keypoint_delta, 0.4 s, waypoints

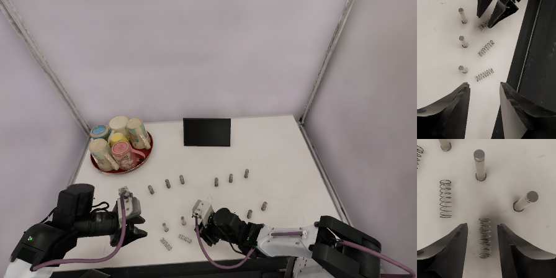R -51 813 284, -75 52 40, 47 0 88, 36. L -209 637 229, 79 55 27, 33 -1 -94, 36. Camera 859, -2 75 66, 100 3 0

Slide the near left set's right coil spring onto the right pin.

R501528503502500503498500495 L500500500501500496499500504
